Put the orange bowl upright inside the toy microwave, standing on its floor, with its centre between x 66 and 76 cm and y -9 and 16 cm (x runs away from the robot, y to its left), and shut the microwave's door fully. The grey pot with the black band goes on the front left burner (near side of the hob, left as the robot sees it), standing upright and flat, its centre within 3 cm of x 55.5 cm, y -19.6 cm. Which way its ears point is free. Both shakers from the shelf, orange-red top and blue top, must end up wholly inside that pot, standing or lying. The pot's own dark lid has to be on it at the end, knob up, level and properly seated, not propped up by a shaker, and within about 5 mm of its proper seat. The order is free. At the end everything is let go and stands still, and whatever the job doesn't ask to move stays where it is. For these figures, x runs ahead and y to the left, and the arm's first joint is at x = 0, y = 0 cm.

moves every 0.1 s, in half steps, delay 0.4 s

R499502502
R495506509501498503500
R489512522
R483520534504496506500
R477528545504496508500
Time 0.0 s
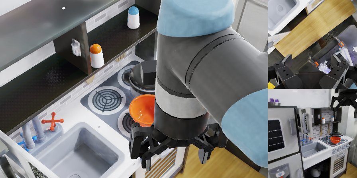C547 R519624318502600497599499515085

R473534552507494511500
R470540562507492511500
R468546567509490511500
R467552576511490512500
R468556580513490513500
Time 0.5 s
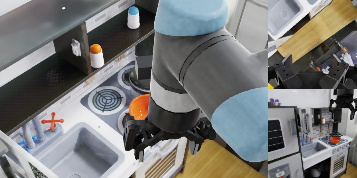C547 R515628326497600500598503518085

R469560583515488513500
R469562584514486515500
R471566583516486516500
R475566584518486514500
R480566580521486513500
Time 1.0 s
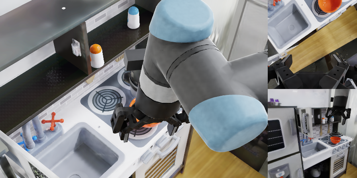C547 R507638344486599510596511526085

R484566577521484513500
R487566572522484511500
R491564566524482512500
R495560561526484511500
R500556552526484511500
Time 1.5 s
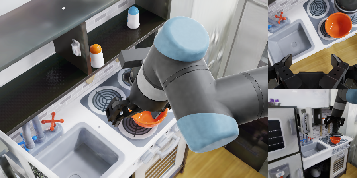C547 R501652364473593523590517539085

R502554545527484507500
R507550538527484507500
R509546532528484505500
R511540525528484505500
R512536516527484502500
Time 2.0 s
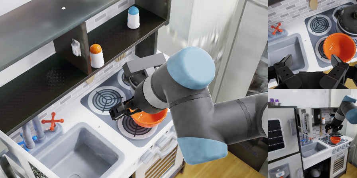C547 R499664378461584538583514554085

R513532511527486502500
R513528504525488502500
R515524501525488500500
R514518496523488499500
R513514494523490499500
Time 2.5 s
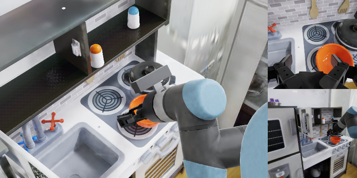C547 R501672384453572551575503566085

R512512489521490499500
R510510489520492498500
R510508489515492499500
R509506490513494498500
R507506490509496499500
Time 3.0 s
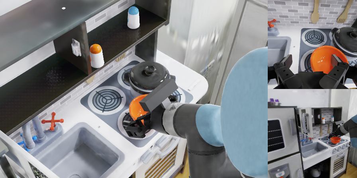C547 R504675384448561560569489571085

R505506491507498498500
R504506493
R504504495
R501504496
R501504496
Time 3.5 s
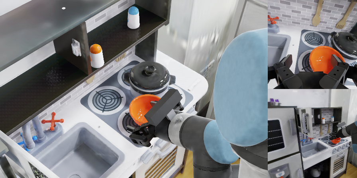C547 R505675383446555564566481573085

R501504496
R501504496
hold
hold
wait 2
R496508505500498500460
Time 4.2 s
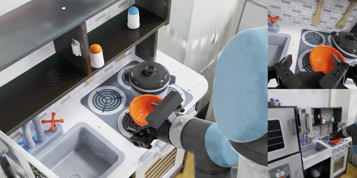C547 R506676382446555564566481573085

R495516509500500500460
R492522512500500500460
R492522512500500500468
R491522514500500500484
R491522514502500501493
R491522514
R491522514
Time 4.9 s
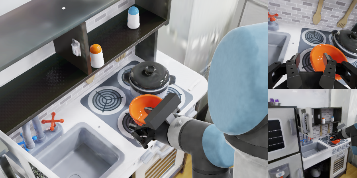C547 R505679383446555564566480573043

R493514510
R495510509
R496510507
R495510509
R496508507
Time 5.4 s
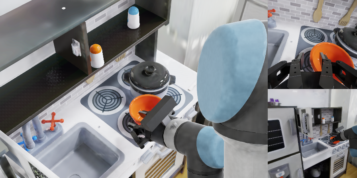C547 R503684386446555564565480573036

R496504505
R499502504
hold
R499500502
R499500502500502500464
